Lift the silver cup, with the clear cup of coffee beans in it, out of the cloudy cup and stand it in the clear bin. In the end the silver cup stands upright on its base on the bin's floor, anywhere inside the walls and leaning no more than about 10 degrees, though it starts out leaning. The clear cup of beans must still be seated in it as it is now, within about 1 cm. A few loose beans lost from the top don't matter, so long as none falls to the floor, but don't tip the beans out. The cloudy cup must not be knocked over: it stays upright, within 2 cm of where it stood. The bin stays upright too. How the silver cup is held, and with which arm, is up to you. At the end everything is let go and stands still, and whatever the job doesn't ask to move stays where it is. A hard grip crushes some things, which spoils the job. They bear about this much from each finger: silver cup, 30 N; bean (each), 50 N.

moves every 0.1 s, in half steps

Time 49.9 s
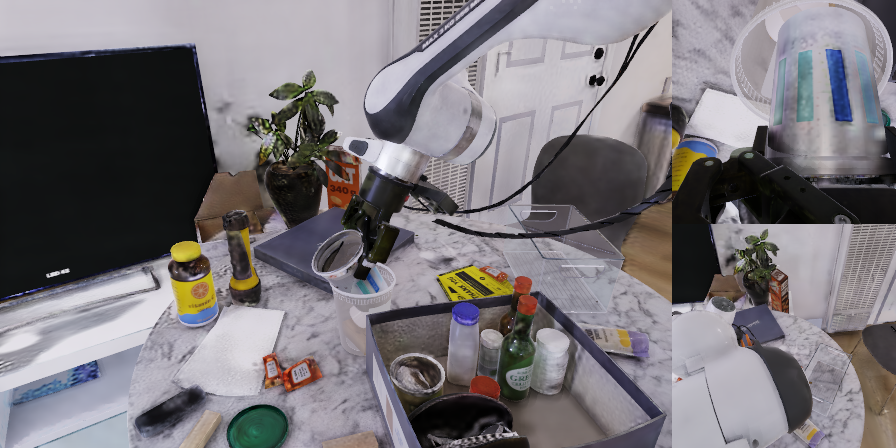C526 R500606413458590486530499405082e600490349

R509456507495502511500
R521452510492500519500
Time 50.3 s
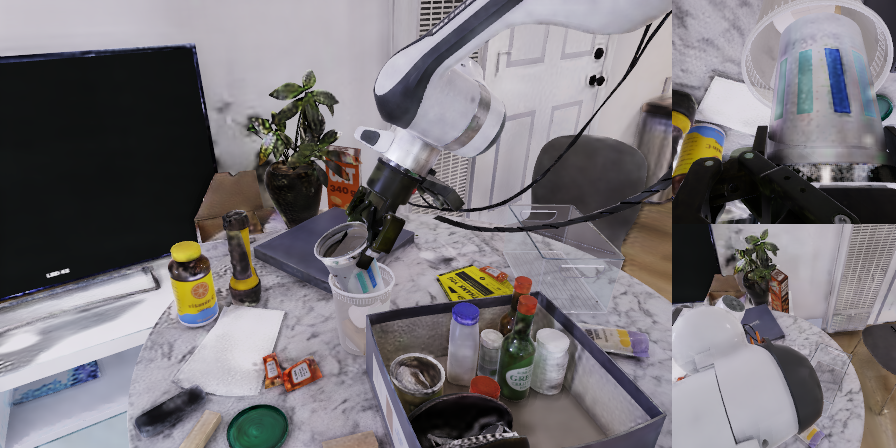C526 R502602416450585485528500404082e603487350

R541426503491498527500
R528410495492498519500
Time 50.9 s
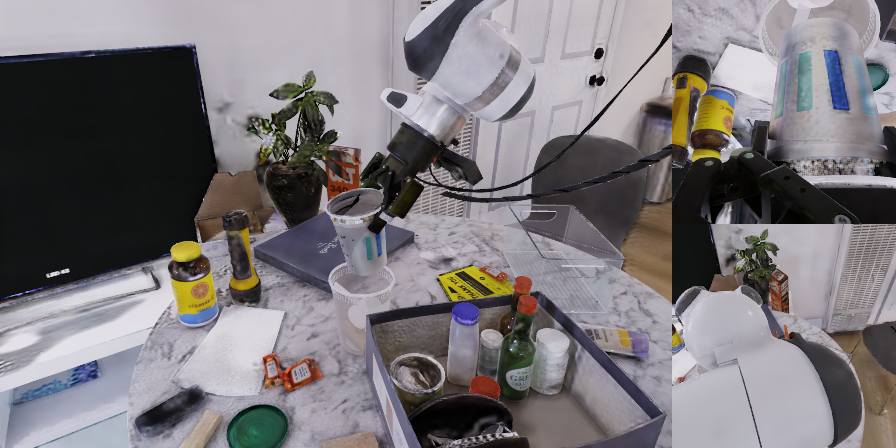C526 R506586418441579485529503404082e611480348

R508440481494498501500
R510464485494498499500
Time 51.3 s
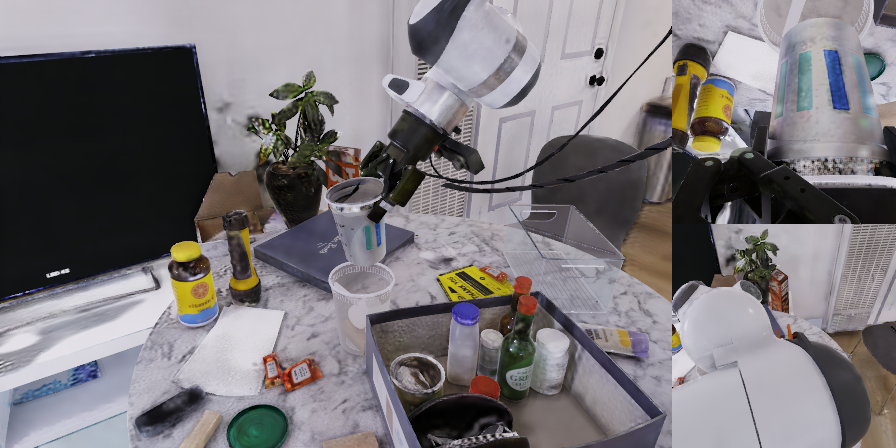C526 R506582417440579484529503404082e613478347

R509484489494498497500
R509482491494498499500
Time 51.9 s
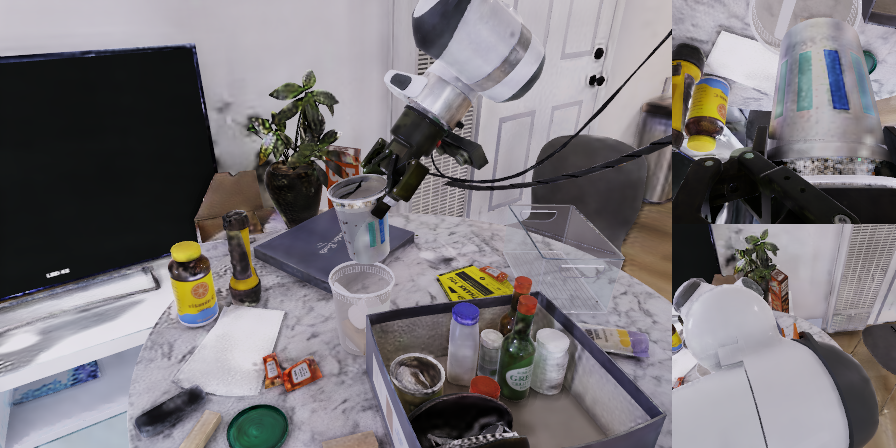C526 R507580416441579482530500404082e614477347

hold
hold
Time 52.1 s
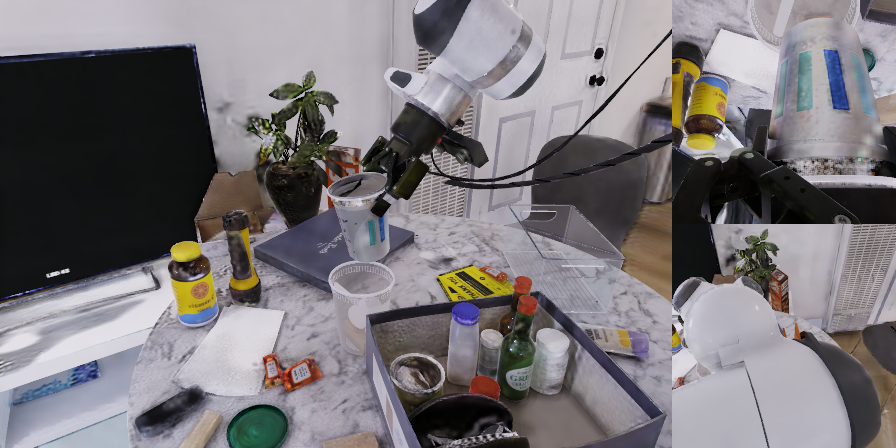C526 R507580416441579482530500405082e614476347

R500504500
R500504502
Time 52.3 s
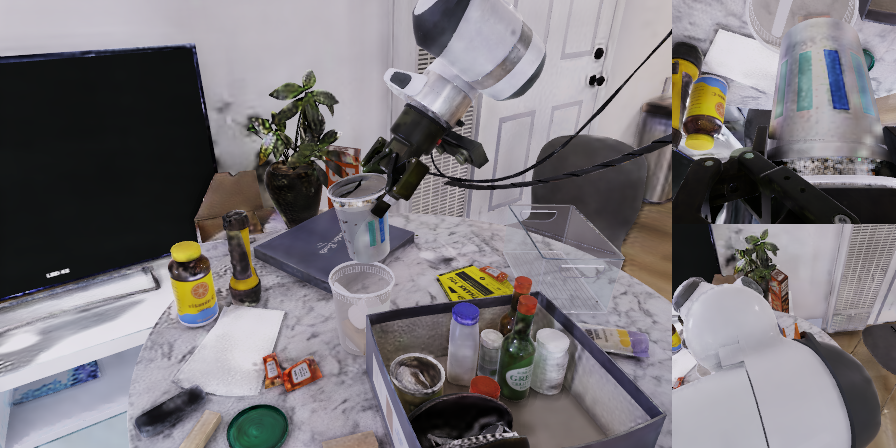C526 R507580415441579481530500405082e614476347

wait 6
R502502504
R507502505
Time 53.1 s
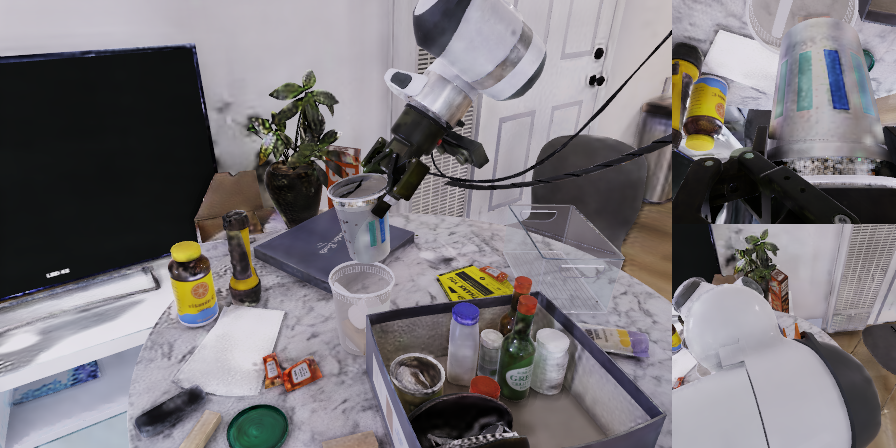C526 R507580416441579481530500404082e614476347

R524502513500504500500
R540500517
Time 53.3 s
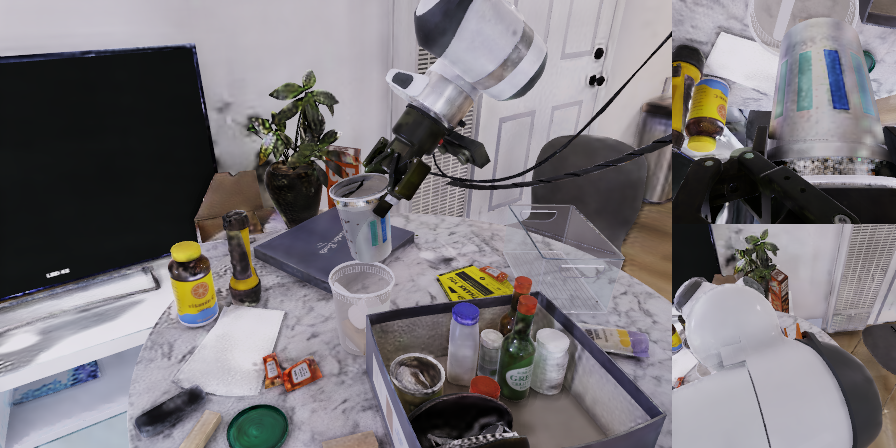C526 R508580417441579482529499404082e615476347

R568498528500506502500
R591494536500508504500
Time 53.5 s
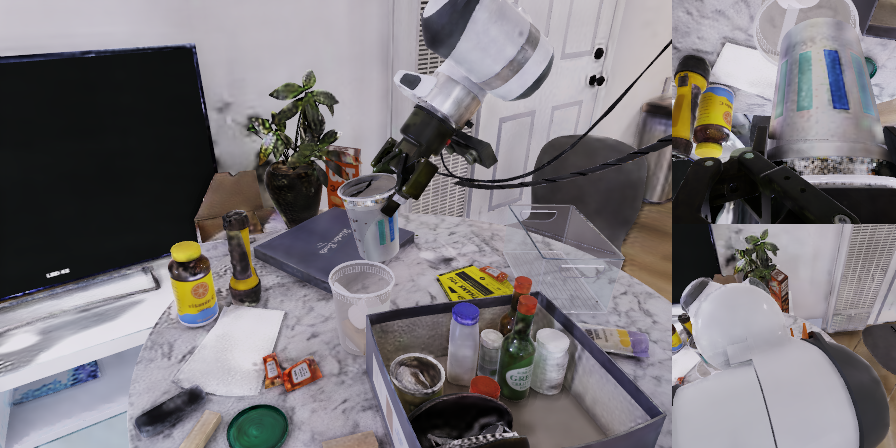C526 R513581419441579483527499404082e616476348

R616490541501510506500
R630486543501510508500
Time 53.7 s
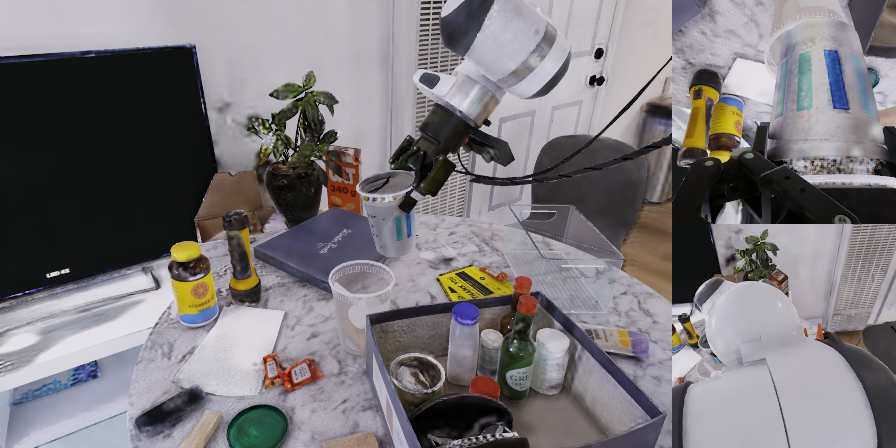C526 R521582424440579485524499403082e620474348

R638486544499510508500
R640486544499512508500
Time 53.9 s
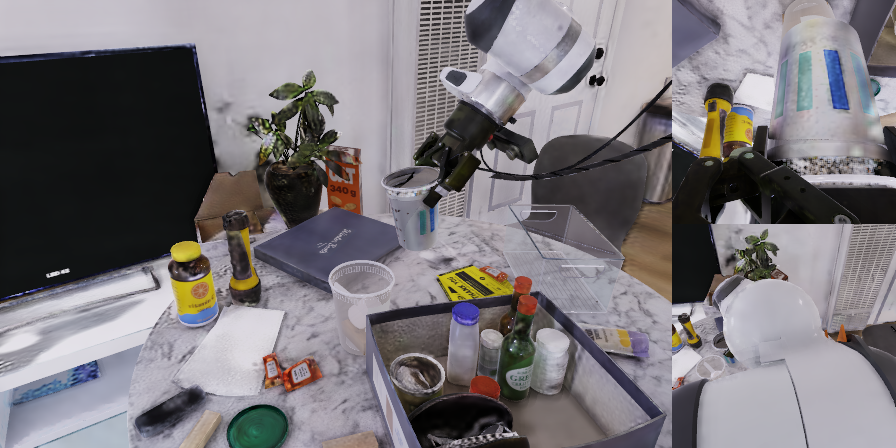C526 R532581429439579487520499402082e623472348

R640486544499512508500
R638488542501512506500
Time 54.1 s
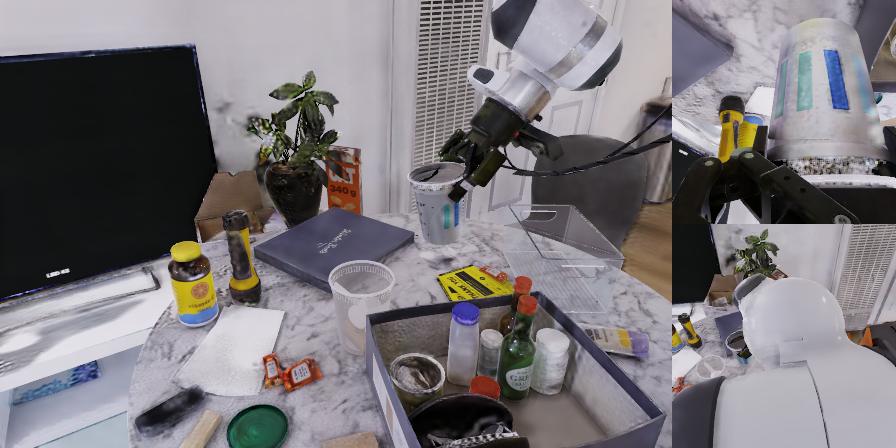C526 R543581433439578489517499401082e627471348

R636490542501512506500
R632492543501512506500
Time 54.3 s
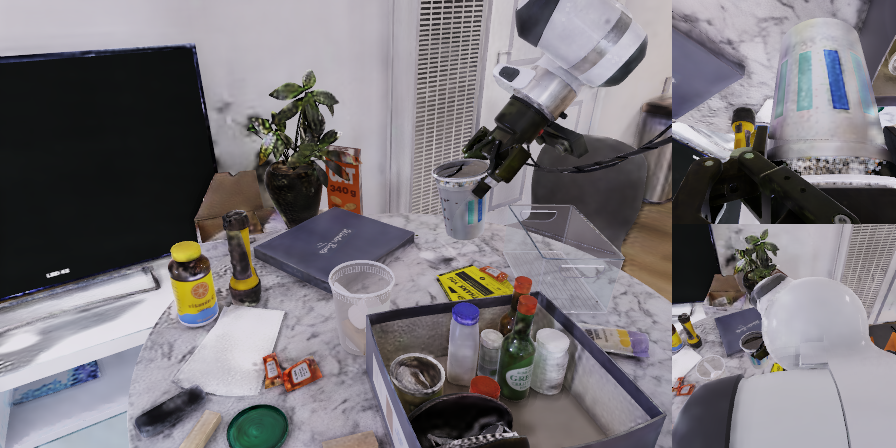C526 R552582436439578491514499401082e630470347

R630494545501512506500
R630494547503512506500
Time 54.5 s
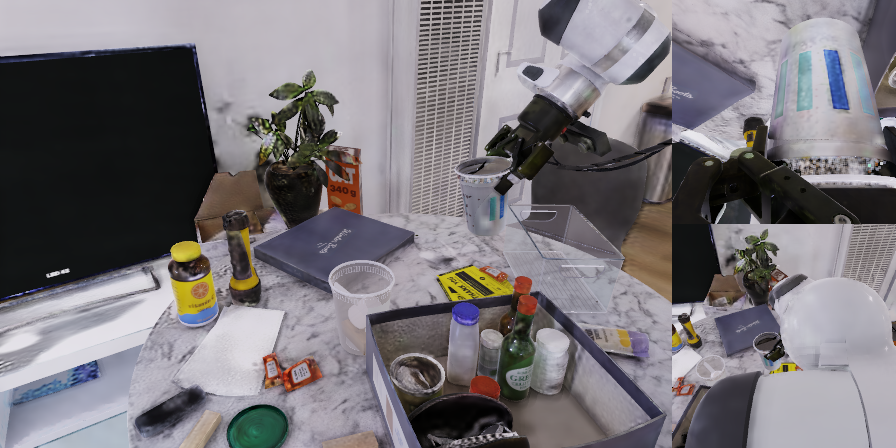C526 R566582441438578493509499400082e633469348

R629496549503510506500
R629498551502510504500
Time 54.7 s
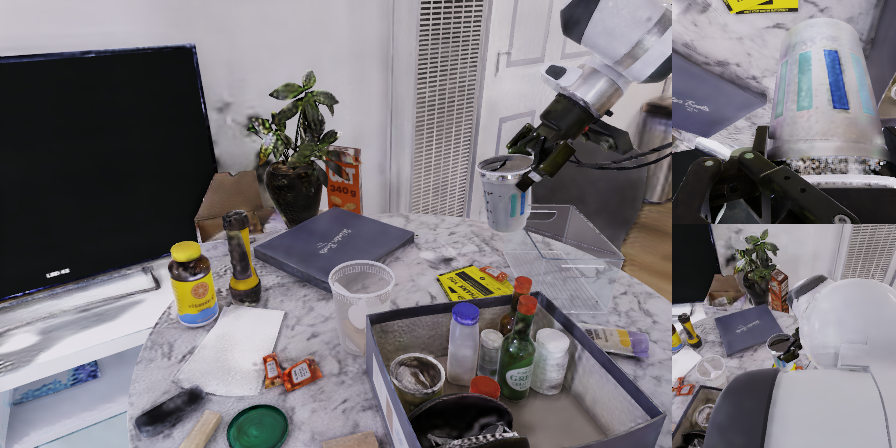C526 R576583445438578495506499400082e636469349

R629500553502510502500
R629504555502510498500
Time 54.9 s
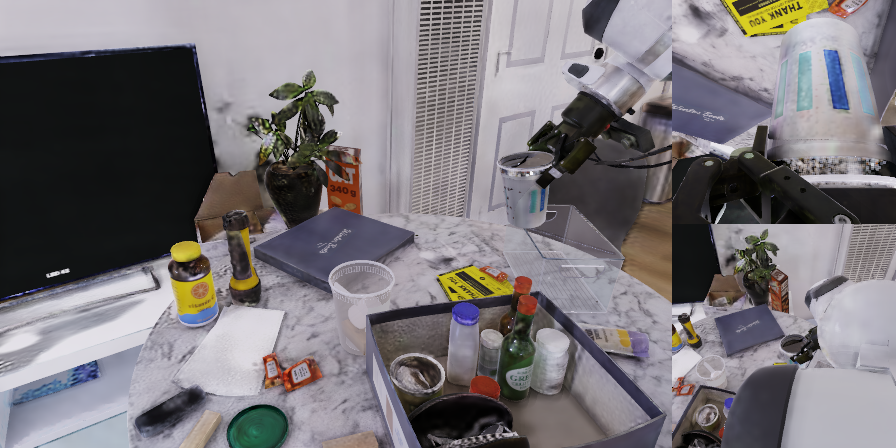C526 R587583449438579498502499400082e638469349

R627508555503510494500
R626512560503508490500
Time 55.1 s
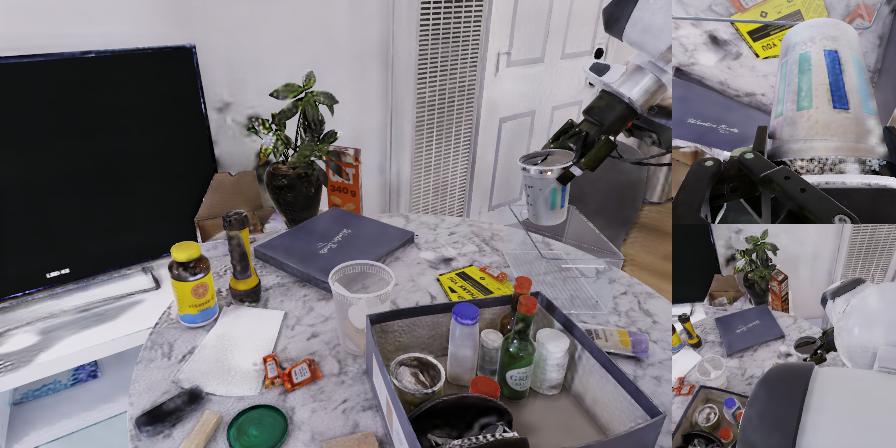C526 R598583452440580501498499400082e641469350

R616514561503508488500
R606516562501506488500
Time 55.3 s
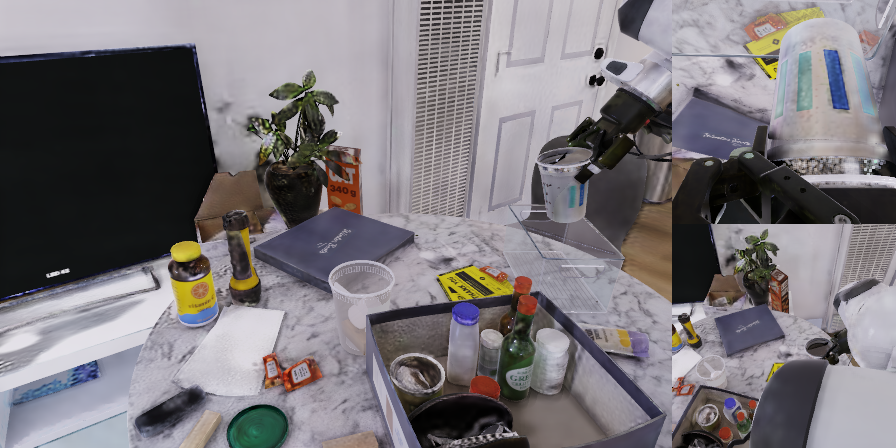C526 R608584456443582503495500400082e642469351

R585514554501504490500
R566514549499504492500
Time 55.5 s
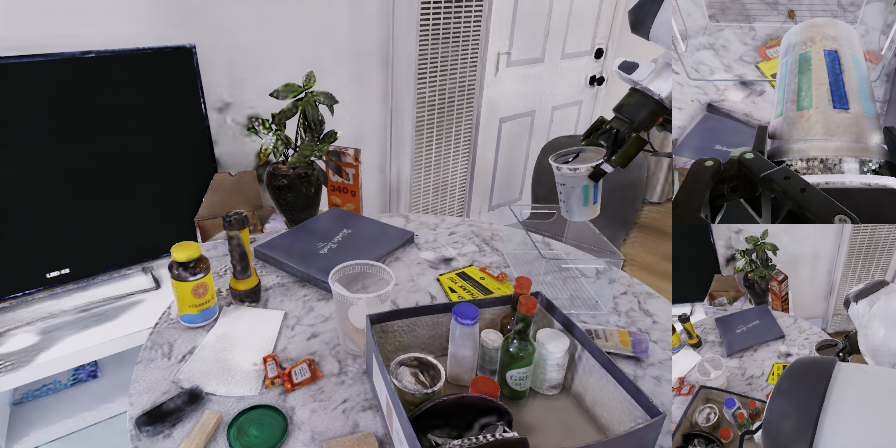C526 R614585458445583504493500400082e643470352

R541510539499502494500
R524508531
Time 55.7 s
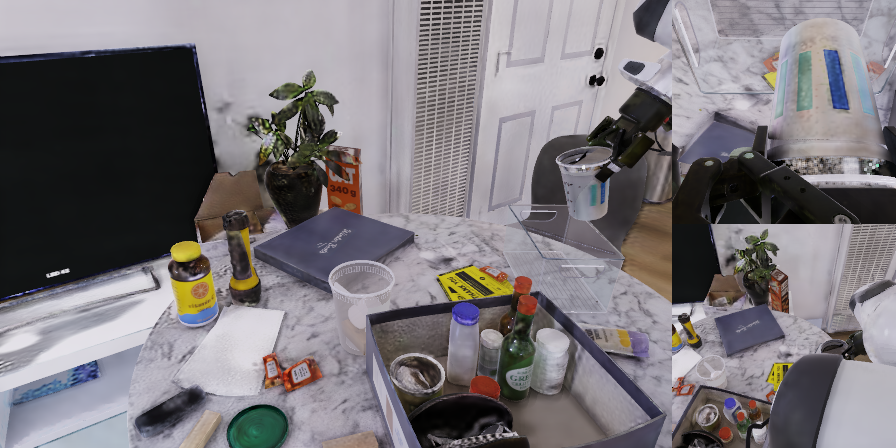C526 R619586460446584505492501400082e644471354

R509506525
R500504520
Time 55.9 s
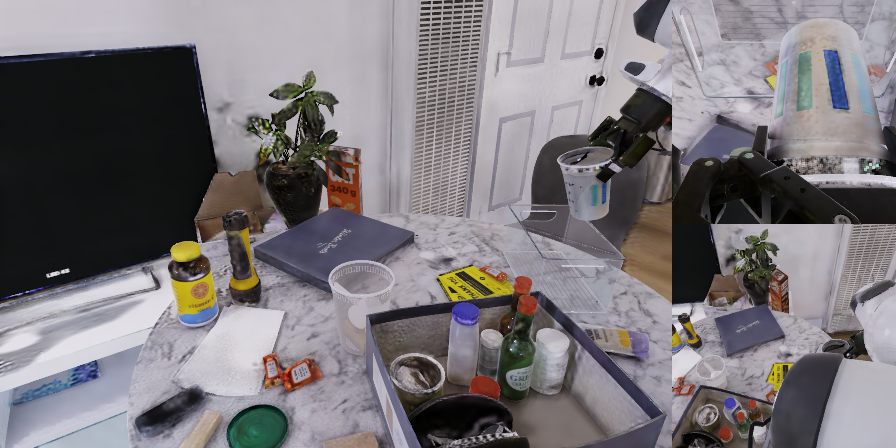C526 R620586461447585505492501400082e644471354

R498502518
R498500518
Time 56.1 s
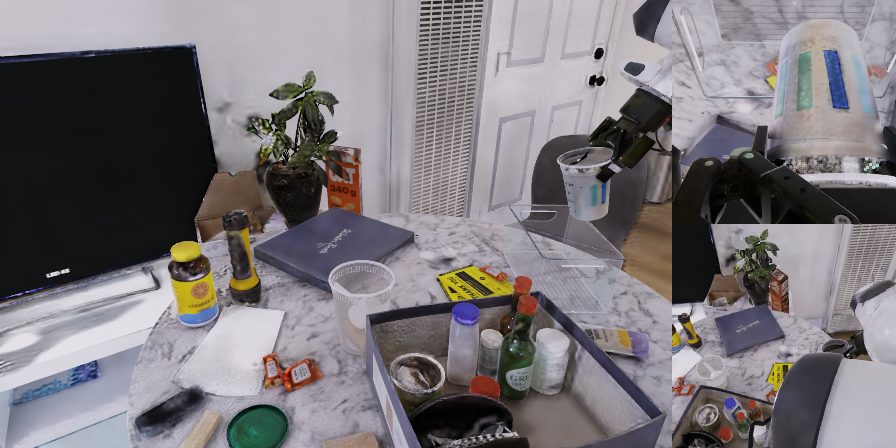C526 R620586461447585505492501400082e644471354

R498500516
R500500516
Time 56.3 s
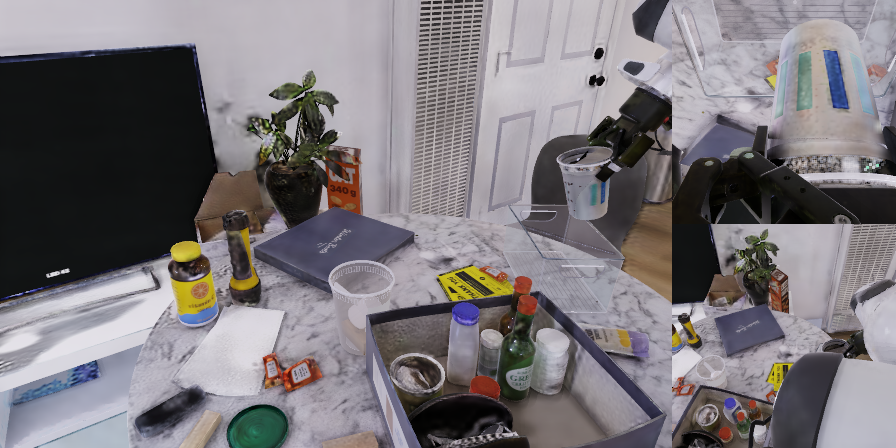C526 R619586461447585505492501400082e644472355

R500502514
R501504512
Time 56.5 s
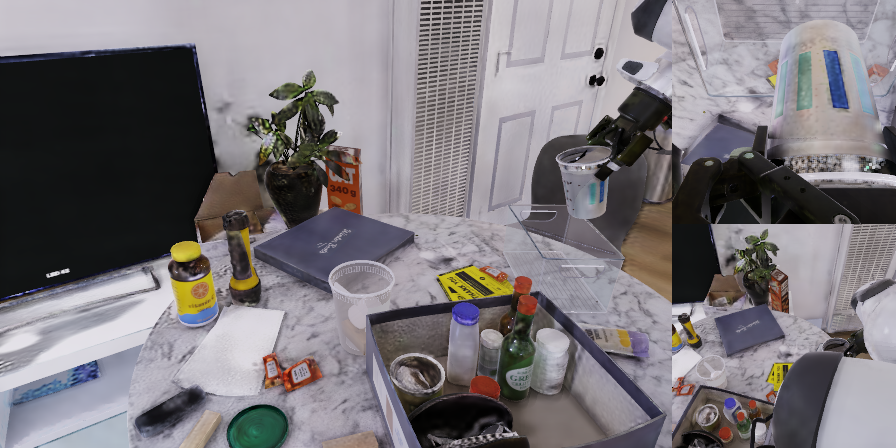C526 R620586462447585504493500400082e643472356

R501504506
hold
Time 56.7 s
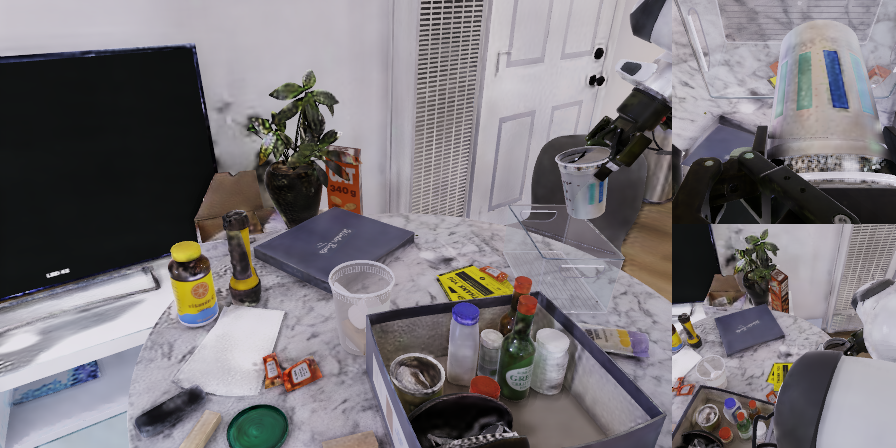C526 R620586463447585504493500400082e643473356

hold
R498498498
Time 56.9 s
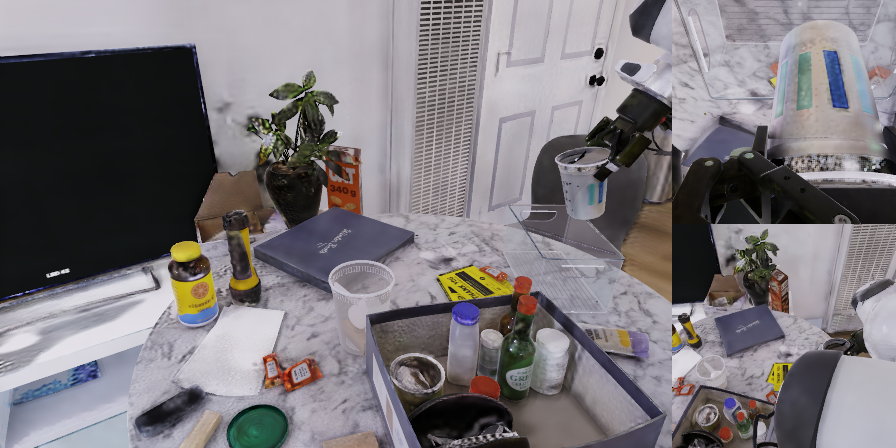C526 R620587463447585504493500400082e643473357

R498496498
R498496498
R498498496
R498498496
hold
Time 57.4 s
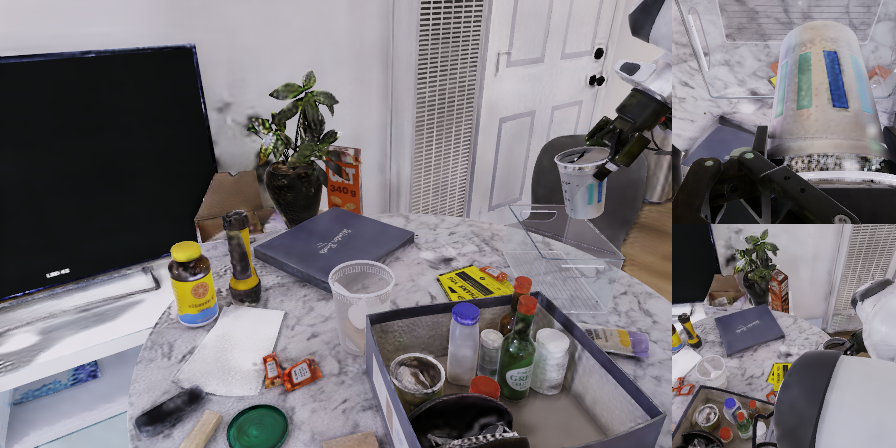C526 R619586463447585504493500400082e643473357

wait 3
R498504498
R496510498500500502500
R486532500501500508500
R476556503502500514500
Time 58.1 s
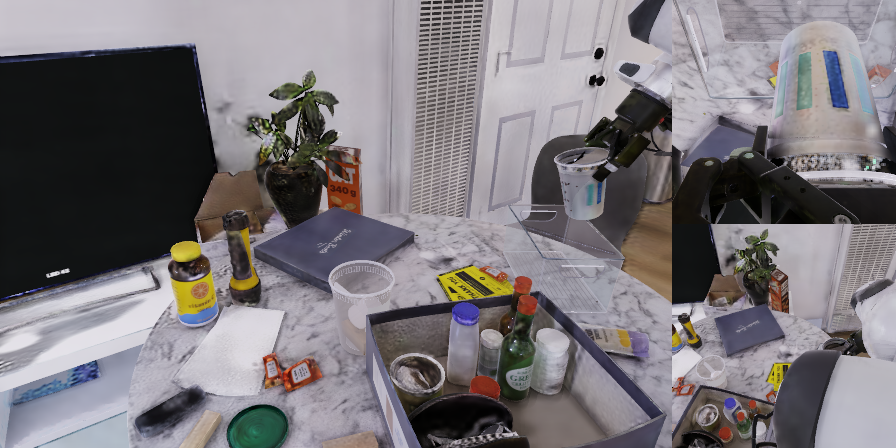C526 R619587463446584504492500400082e643474357

R464580506503500522500
R461596511503500526500
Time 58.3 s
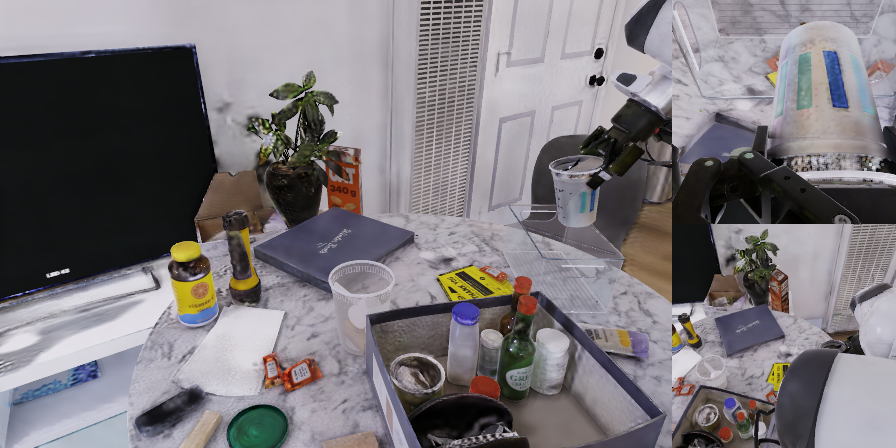C526 R616592462442582503492499400082e642476359

R465602514505500524500
R470602520505500522500
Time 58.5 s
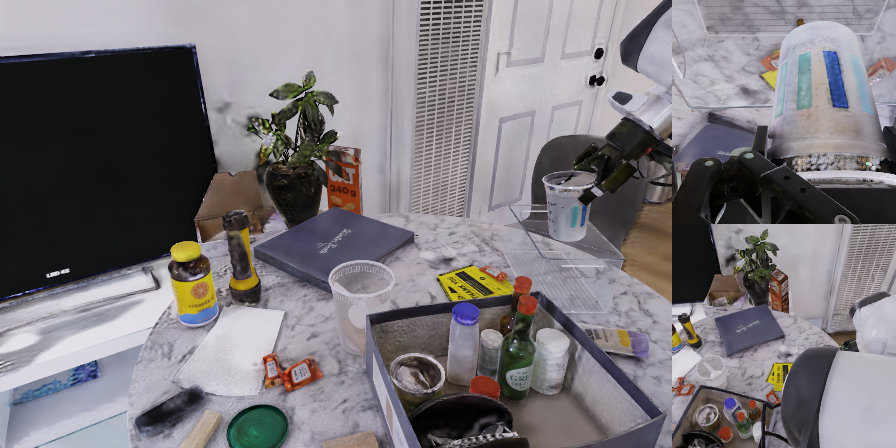C526 R613600461438578503493497400082e642479363

R479594525506500515500
R483590526507500511500
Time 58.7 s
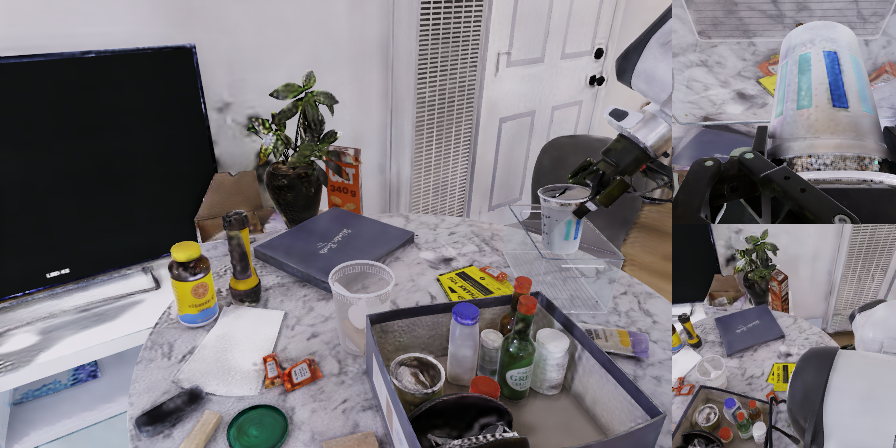C526 R612606461435576502493497400082e642483367

R485586528507500507500
R487584528509502505500
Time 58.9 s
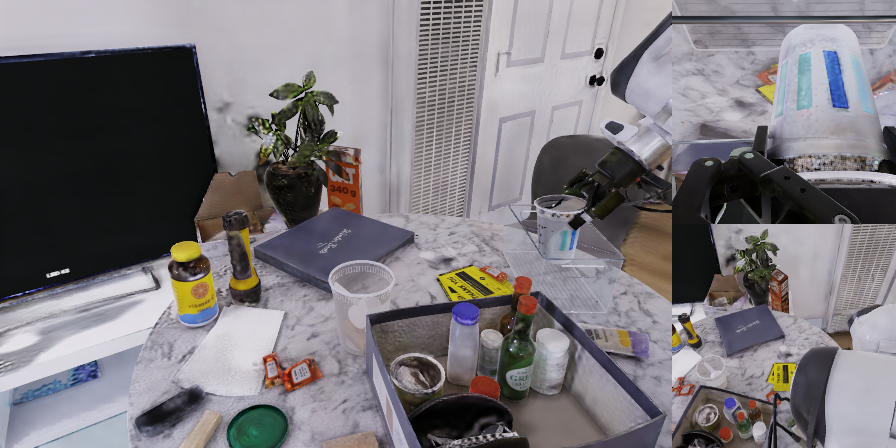C526 R611612461435576502493497400082e642486369

R491578525509502505500
R493570525508502503500
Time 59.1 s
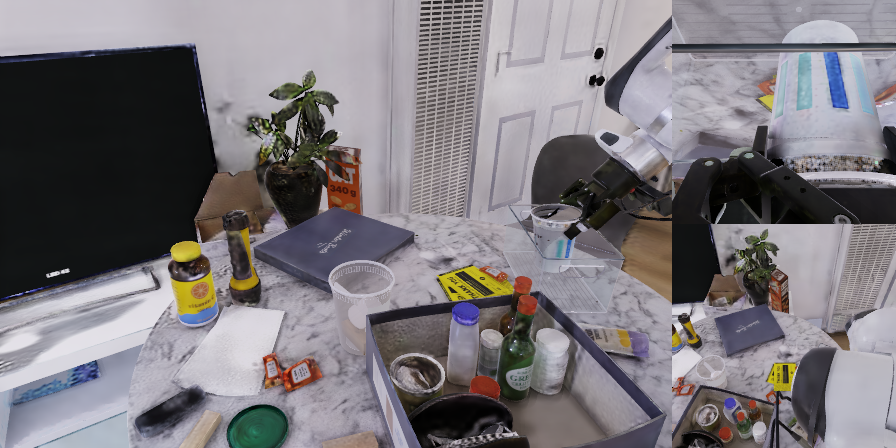C526 R610617462435576502494497400082e641489372

R497558523506502503500
R499548522506502503500
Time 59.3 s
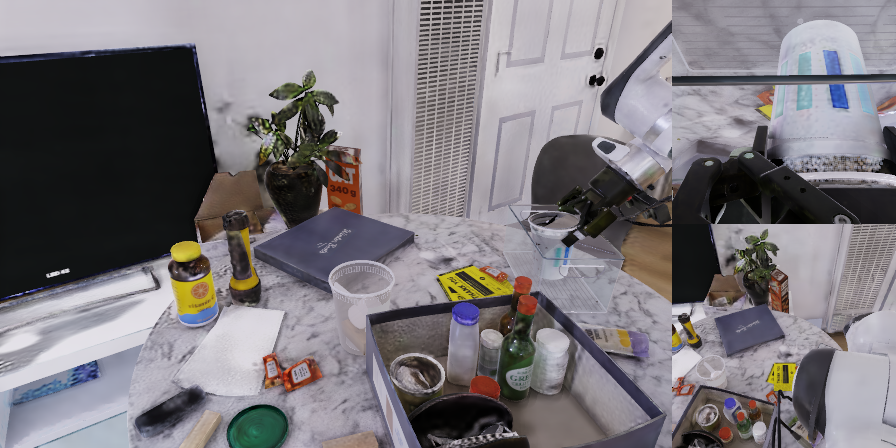C526 R609620462435576502494497400082e641491373

R503538522507502505500
R505534522507504505500
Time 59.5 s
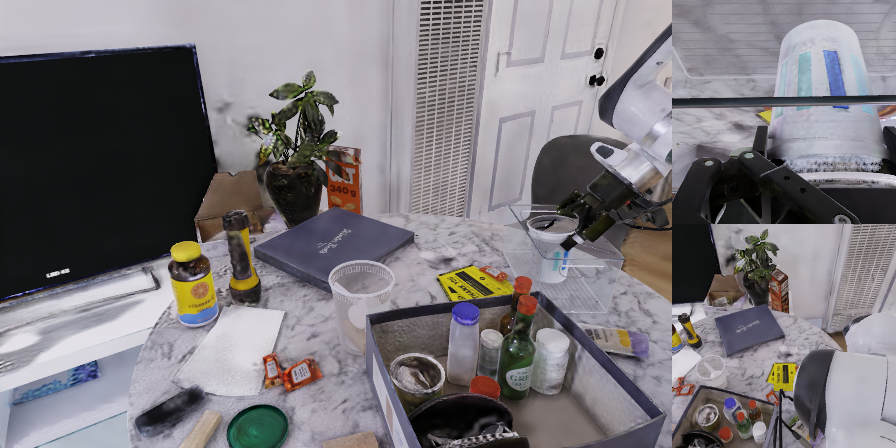C526 R609623462435576502494497400082e641493374

R509528521507504505500
R512526519506504503500
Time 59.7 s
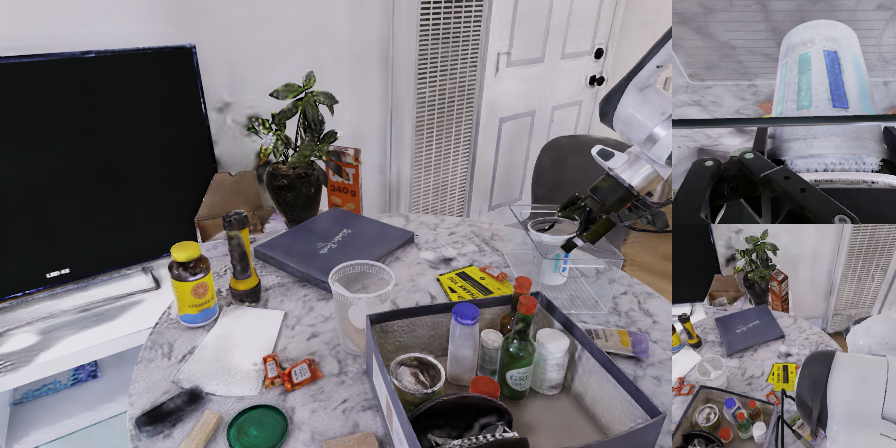C526 R610625462435576502494497400082e641494375

R510520517508502503500
R508516517508502503500
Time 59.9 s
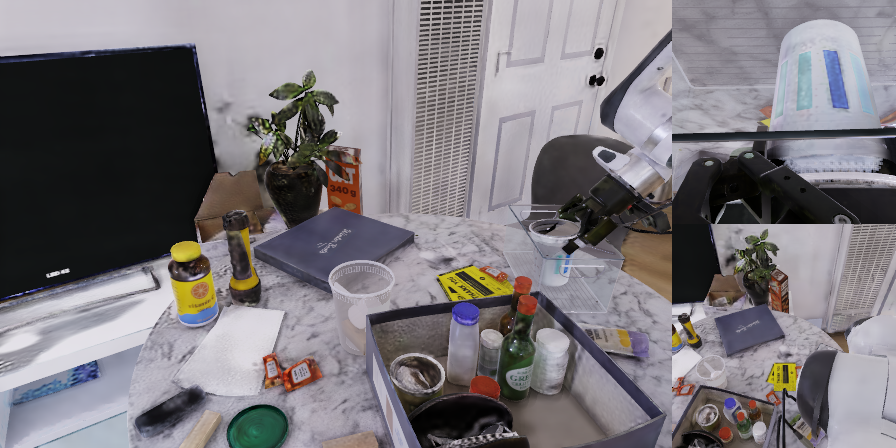C526 R611625462435576502494497400082e642494375

R504514516507502505500
R502514516506502503500
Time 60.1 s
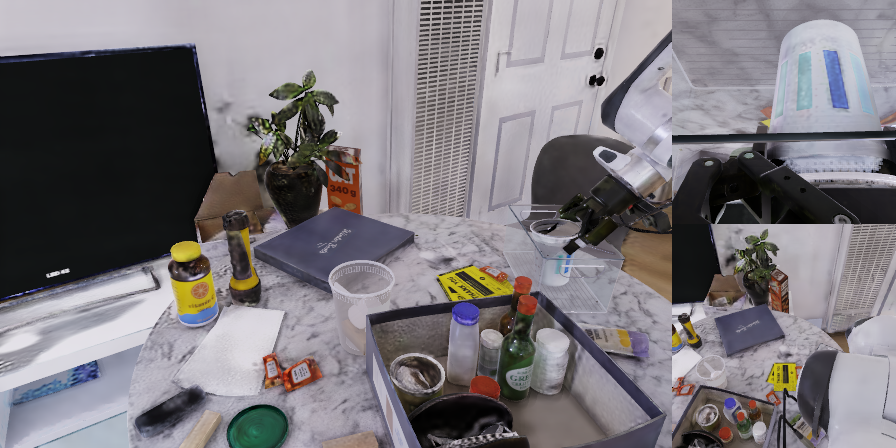C526 R611625463435576502494497400082e642494375

R500514514506502503500
R500514514506502503500
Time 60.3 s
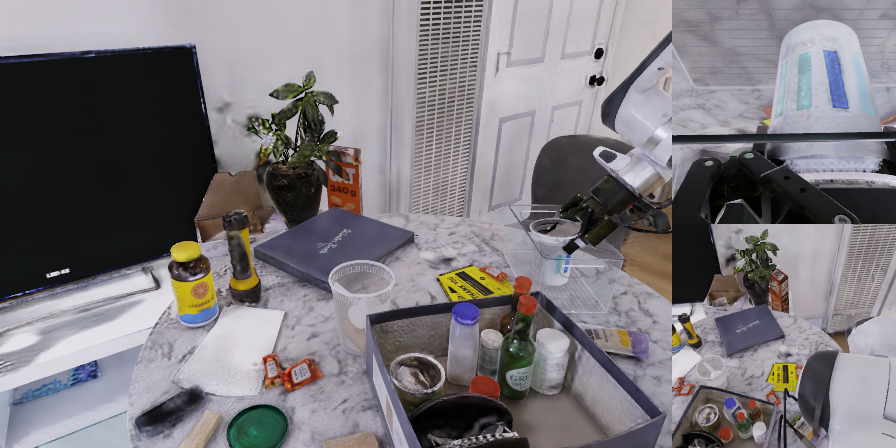C526 R611625463434575503494498400082e642494376

R499514512504502503500
R501512508
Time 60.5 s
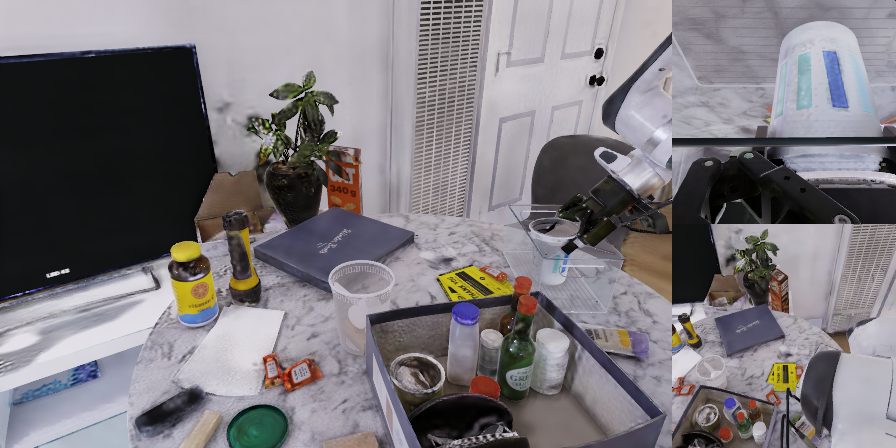C526 R611626464433574504493499400083e643495376

R502512504
R500510502
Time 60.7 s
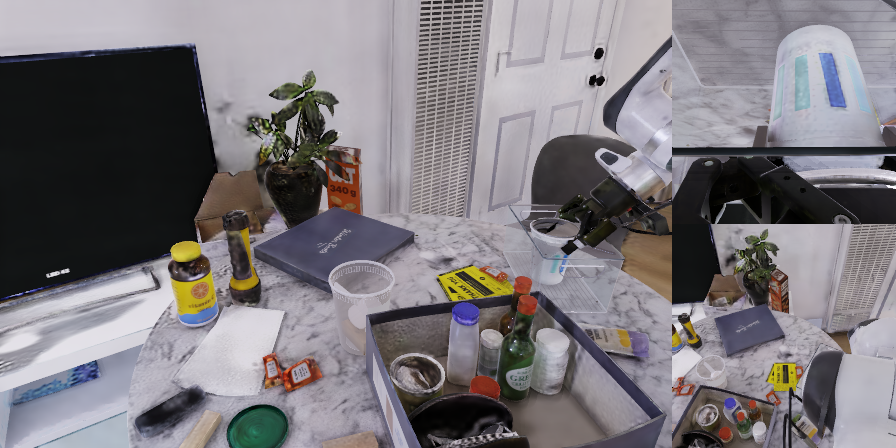C526 R612627465433574505493500400082e643496377

R498506500
hold
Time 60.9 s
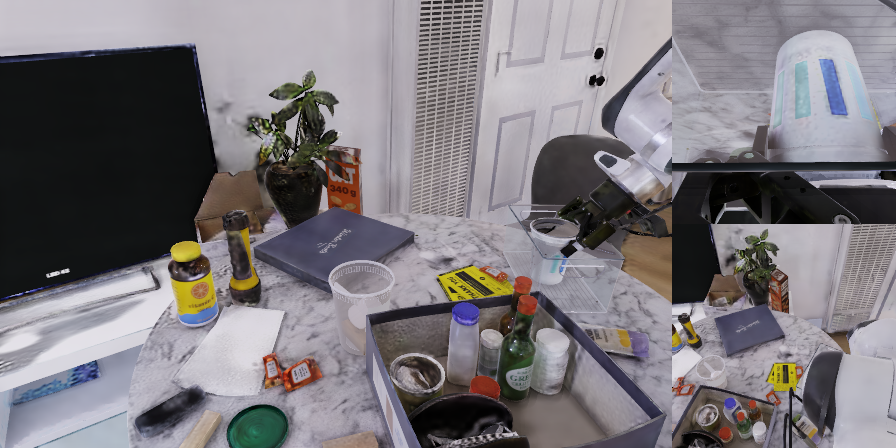C526 R611628465433574505493500400082e643496377

R500494500
R502492500
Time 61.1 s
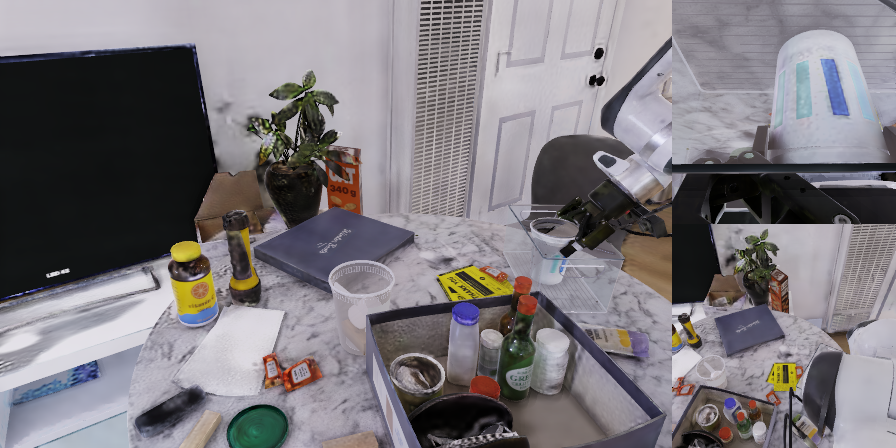C526 R611628465433574505493500400082e643496377

R502494498
R502494496
R502494496
R502494496
R502494496
R502494496
R502494496500500500505
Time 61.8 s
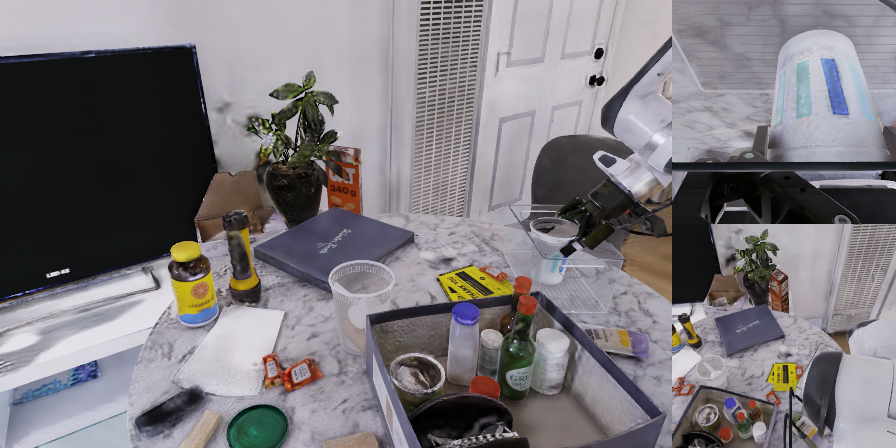C526 R611628465433574505493500400083e643496377

R502492496500500500505
R505490495
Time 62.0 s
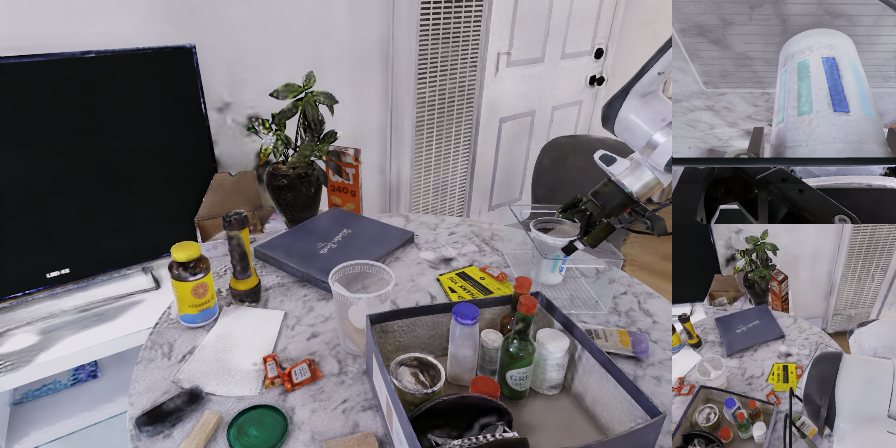C526 R612627465433574505493500400087e643496377

R507488493
R511486491
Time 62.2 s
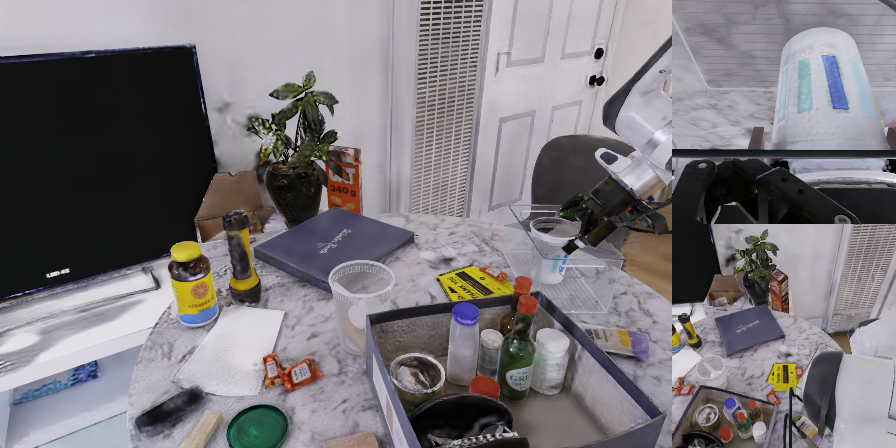C526 R612626466434575506492501400087e644496377

R511486489
R512482486
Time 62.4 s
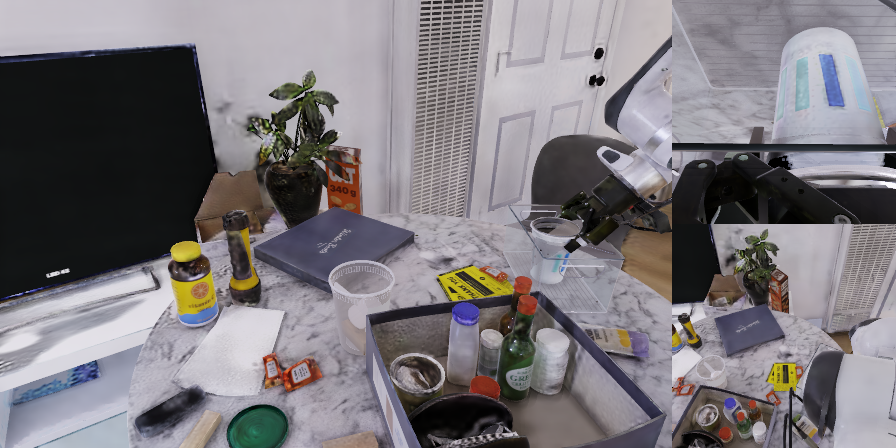C526 R613625466434575506492501400087e644495376

R512482484
R516478484
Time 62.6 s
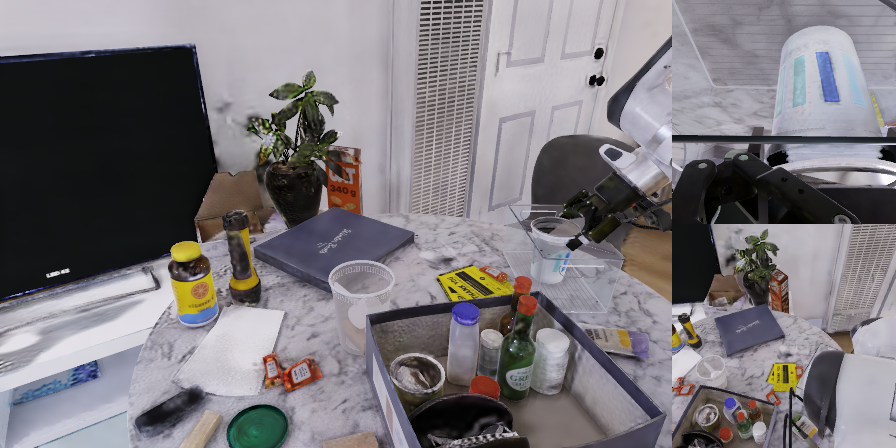C526 R614624466434575507492501400087e644494376

R520474483
R530462482
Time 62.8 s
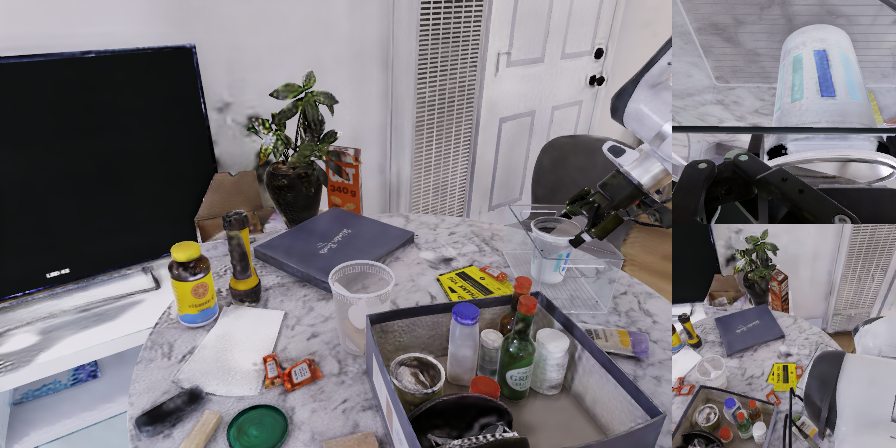C526 R615623466434575507491502400087e644493375

R536452480
R539428475
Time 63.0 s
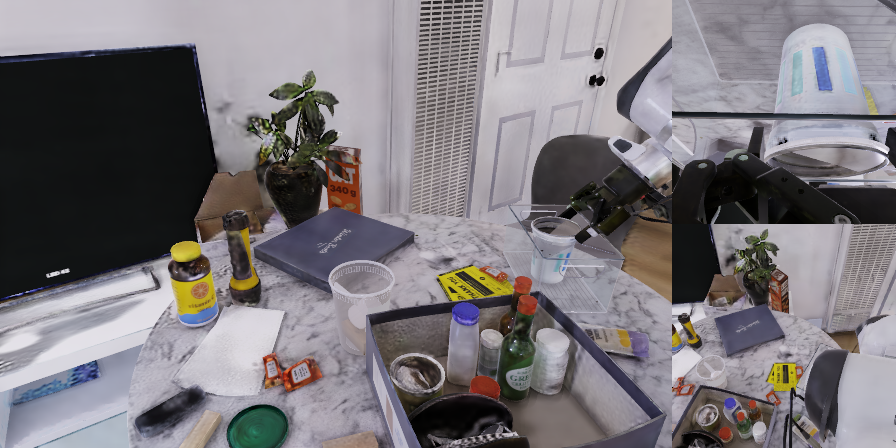C526 R618619466434575507492502400087e645491374

R539410471
R532400468
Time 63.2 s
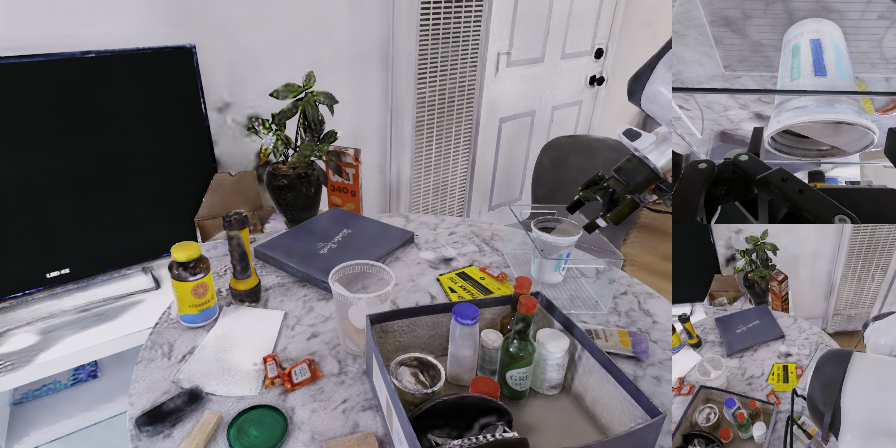C526 R621613466434574507492502400087e646488371

R526396465
R516420464
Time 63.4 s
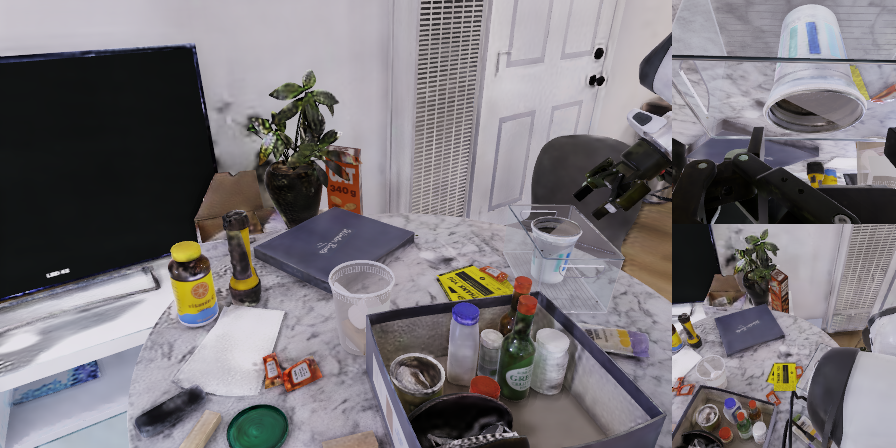C526 R623605465433574507492503400087e647483368

R510444467
R505474471494498501500
